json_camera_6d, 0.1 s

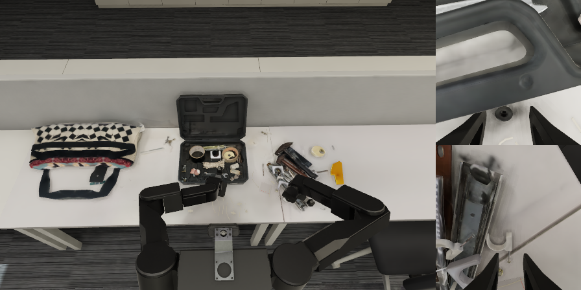R 355 264 1331, 0 55 84, -65 63 -42, 24. L -3 240 1393, 9 38 92, 97 18 -17, 43. Camera 1306, 1 -55 -84
{"right": {"position": [0.355, 0.264, 1.331], "rotation": [0.757, 0.549, -0.355, -0.654, 0.633, -0.416], "gripper": 0.024}, "left": {"position": [-0.003, 0.240, 1.393], "rotation": [0.232, -0.908, 0.348, 0.969, 0.184, -0.166], "gripper": 0.043}}

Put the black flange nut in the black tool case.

{"right": {"position": [0.355, 0.263, 1.330], "rotation": [0.754, 0.552, -0.355, -0.656, 0.633, -0.410], "gripper": 0.025}, "left": {"position": [-0.005, 0.243, 1.397], "rotation": [0.225, -0.907, 0.355, 0.971, 0.179, -0.156], "gripper": 0.000}}
